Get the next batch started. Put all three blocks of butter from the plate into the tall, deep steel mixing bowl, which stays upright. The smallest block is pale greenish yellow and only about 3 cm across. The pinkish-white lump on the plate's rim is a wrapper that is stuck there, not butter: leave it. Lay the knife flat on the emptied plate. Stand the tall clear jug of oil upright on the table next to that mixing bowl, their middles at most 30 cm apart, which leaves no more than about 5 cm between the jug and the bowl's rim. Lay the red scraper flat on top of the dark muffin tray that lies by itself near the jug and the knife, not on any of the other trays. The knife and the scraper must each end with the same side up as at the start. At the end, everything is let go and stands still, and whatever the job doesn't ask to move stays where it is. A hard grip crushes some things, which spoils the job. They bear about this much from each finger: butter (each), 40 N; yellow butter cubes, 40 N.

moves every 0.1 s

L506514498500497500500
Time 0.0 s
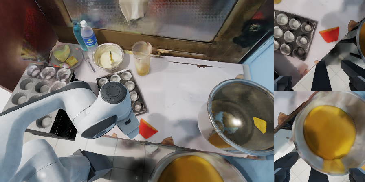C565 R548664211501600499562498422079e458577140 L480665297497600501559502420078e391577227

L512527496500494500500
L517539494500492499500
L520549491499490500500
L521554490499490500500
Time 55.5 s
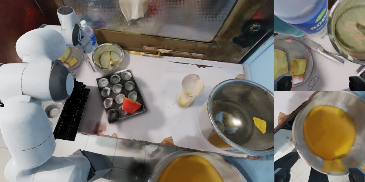C565 R548664211501600499562498422079e458577140 L406695420489599506584513448078e422598307

L457513525503500504500
L456513526503501504500
L457513526503501503500
L456516526503501503500
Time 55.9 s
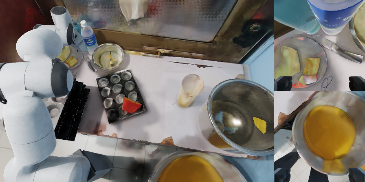C565 R548664211501600499562498422079e458577140 L393698425485599508583517447078e419603312

L455519527503501503500
L457520526503500503500
L458524526503500503500
L460526526503500502500
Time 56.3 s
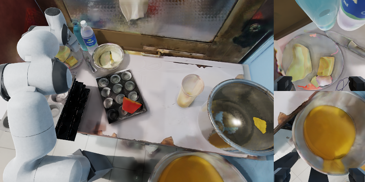C565 R548664211501600499562498422079e458577140 L381702430482598509583520447078e415610316

L463526525503500502500
L472521521
L477520519
L482518517
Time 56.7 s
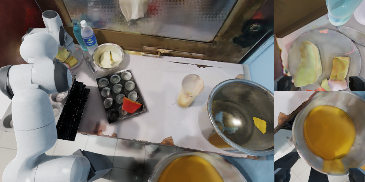C565 R548664211501600499562498422079e458577140 L372708434480597510582522447078e411617320

L484516515
L485515514
L487513512
L490512511502500497500
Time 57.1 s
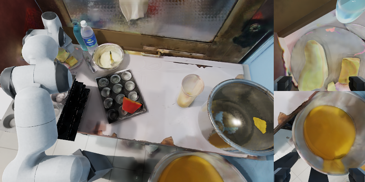C565 R548664211501600499562498422079e458577140 L368711436479597510581524447078e409622322

L492511510502500497500
L493510509502500497500
L493510508501499497500
L493509508501499497500
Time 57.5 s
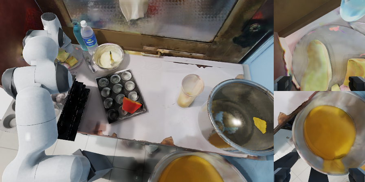C565 R548664211501600499562498422079e458577140 L366713438478597511581524447078e408625323

L495508507501499497500
L497506505501499496500
L499505504501499496500
L500503503501499496500
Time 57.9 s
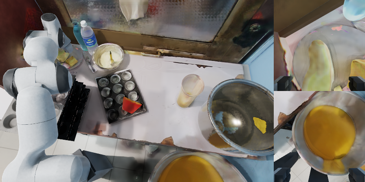C565 R548664211501600499562498422079e458577140 L365714438478597511581525447078e407627324

L500503503501499496500
L500503503501499496500
L500503502500499497500
L499503501
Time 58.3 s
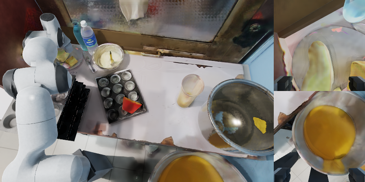C565 R548664211501600499562498422079e458577140 L365715439480597512582523448078e406627324

hold
hold
hold
hold
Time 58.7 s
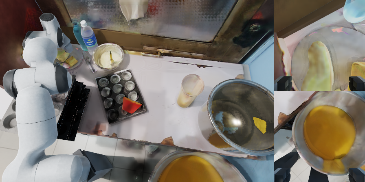C565 R548664211501600499562498422079e458577140 L365715439481598512582522448078e406628324

hold
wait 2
L496503502498499497500
L491506505496498494500
L489514508496498492500
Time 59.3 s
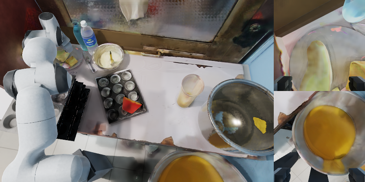C565 R548664211501600499562498422079e458577140 L365716439484598508584518448078e405630325

L487521510497498492500
L490527509499499495500
L494529508
L498526507
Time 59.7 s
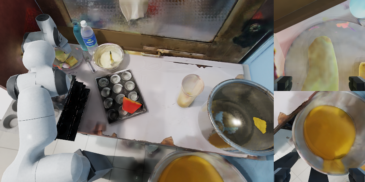C565 R548664211501600499562498422079e458577140 L361723440490599505585512449078e400639326

L501519507
L501514506
L500510505
L499509504
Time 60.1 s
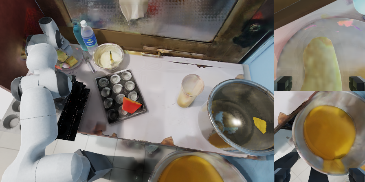C565 R548664211501600499562498422079e458577140 L362727441490599505585512448078e400645327

L499509503
L499510503
L499509503
L499506503
